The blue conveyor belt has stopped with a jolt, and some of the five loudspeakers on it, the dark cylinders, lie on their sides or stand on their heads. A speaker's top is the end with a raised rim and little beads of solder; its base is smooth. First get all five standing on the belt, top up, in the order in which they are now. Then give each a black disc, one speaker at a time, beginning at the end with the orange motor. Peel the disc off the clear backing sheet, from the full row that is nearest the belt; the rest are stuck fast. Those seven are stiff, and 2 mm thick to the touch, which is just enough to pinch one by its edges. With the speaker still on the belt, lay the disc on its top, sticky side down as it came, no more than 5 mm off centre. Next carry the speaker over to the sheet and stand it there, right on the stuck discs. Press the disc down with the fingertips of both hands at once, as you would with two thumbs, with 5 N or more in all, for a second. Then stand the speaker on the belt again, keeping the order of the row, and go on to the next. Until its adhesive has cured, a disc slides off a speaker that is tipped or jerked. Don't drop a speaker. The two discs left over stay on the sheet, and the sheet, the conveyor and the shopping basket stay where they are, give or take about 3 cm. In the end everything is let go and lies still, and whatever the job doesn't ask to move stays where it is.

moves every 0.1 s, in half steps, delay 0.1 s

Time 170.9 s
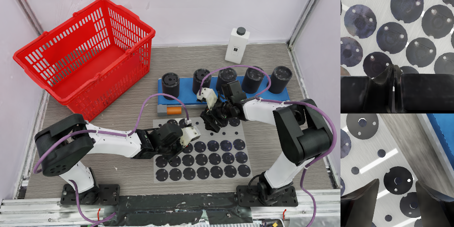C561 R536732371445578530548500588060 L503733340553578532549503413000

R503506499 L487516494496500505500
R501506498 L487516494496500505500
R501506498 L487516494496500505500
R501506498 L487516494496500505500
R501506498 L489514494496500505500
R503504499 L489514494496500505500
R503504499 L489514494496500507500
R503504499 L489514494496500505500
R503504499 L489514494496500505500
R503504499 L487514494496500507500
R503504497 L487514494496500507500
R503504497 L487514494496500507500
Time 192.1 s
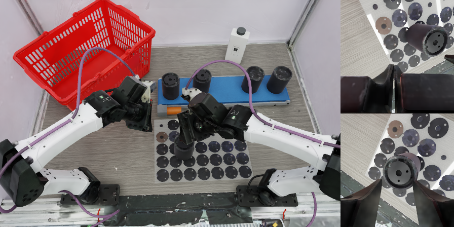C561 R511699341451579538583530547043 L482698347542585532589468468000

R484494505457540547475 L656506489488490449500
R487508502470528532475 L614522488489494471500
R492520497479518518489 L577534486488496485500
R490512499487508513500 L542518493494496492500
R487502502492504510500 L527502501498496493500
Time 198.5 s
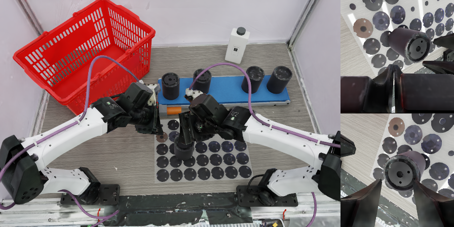C561 R510703340451579537583529547059 L484702346545583532589462474000

R489504502550454460521 L316474514518518578500
R493498508536472476511 L352464513516516558500
R496486513525486489500 L381464508513514542500
R496480518518494498500 L427468503511512525500
R495478515513498500500 L462470500508510513500
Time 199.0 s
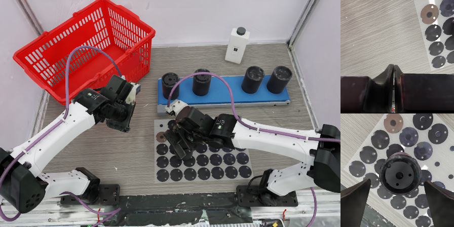C561 R509706338459581542572501569087 L457701349514593535595498468000

R492480510510498501500 L485470501509508505500
R492480510509498503500 L492470504508504501500
R491480508508498503500 L494470504509502499500
R490480505507498504500 L496470505510502497500
R490482503504500506500 L498472506508500496500
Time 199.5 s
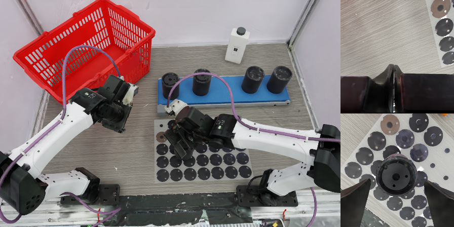C561 R509706339460580545572497570087 L454700349511593535593503464000

R490482503503500505500 L497482503
R492484504 L497494501
R495486503
R497492501 L501504498
L501504498
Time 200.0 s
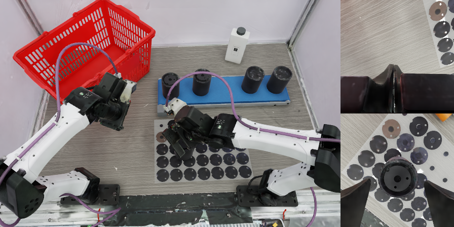C561 R508704340458579546571497570087 L453696349513591538593502464000

L503504499
L503504499
L503504499
L502504501
hold
L503504499
L501504498
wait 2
R492510504503500505500
R484518509503500510500
R485532508503500510500
R492552504
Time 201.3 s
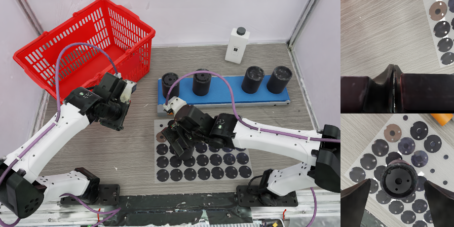C561 R506703341456576547571498570087 L453696349513591538593502464000

R503566497
R506568496497500497500
R506566494497498495500
R508568494496498492500
R513570492495500490500
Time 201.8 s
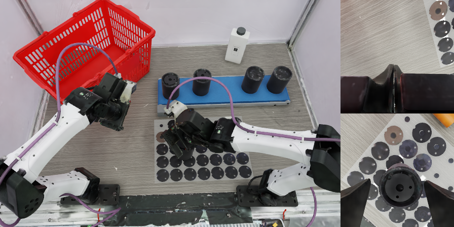C561 R505709341454574548571499570087 L453697349512592538593502464000

R518568489494500487500
R518556491493500489500
R517546493494500492500
R515538494496500492500
R513538492496500492500
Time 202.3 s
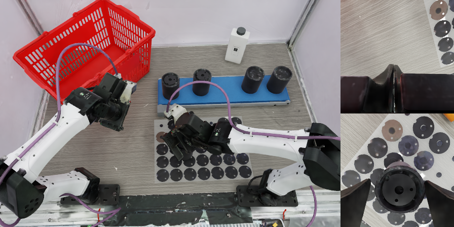C561 R506713341455576547571498570087 L453697349512592538593502464000

R513538492496500492500
R513538492496500492500
R515534494496500492500
R508520496
R502506501
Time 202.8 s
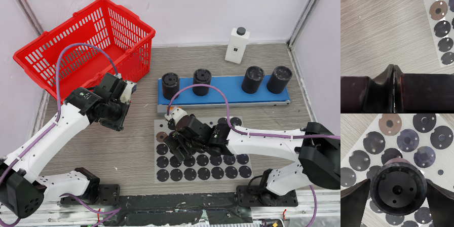C561 R508717340458578546571497570087 L453697349512592538593502464000

hold
hold
hold
hold
hold
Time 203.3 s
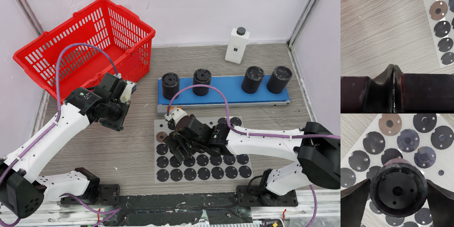C561 R508718340458578546571497570087 L453697349512592538593502464000

R501500498498500499489
R501500498498500499489
R501500498498500499492
hold
hold
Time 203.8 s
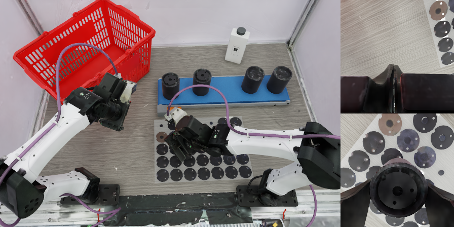C561 R508718340458578546571497570077 L453697349512592538593502464000

hold
R501500498500500500485
R501500498500500500485
R501500498500500500489
R503500499500500500490
R503500499500500500490
R503500499500500500490
R495500496
R489500494
R484500492
R478500490
